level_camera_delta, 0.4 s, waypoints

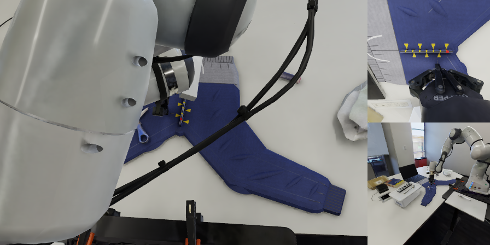R -161 820 547, -7 100 1, -15 0 -99, 1. Camera 850, -11 85 52, 99 13 0

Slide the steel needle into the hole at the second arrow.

R512499494500499499499
